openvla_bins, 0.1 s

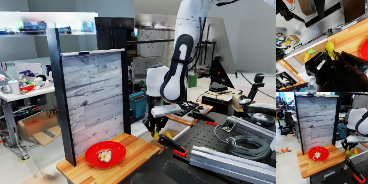R 87 209 907, 1 94 34, -91 15 -38, 22. Camera 635, 0 -95 -30

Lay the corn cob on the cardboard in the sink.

130 129 134 130 137 131 0
